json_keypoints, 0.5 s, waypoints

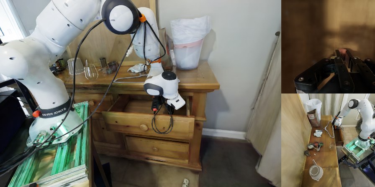R 574 63 -220, 18 27 -94, 51 80 33, 15. Camera 208 -583 347, 24 85 -46, 94 -32 -11
{"arm": {"points": [551.8, 29.8, -106.3, 565.0, 48.7, -225.4, 582.9, 76.6, -213.8]}}

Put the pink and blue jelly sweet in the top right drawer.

{"arm": {"points": [549.1, 24.9, -102.7, 556.4, 36.5, -225.0, 584.4, 79.9, -207.0]}}
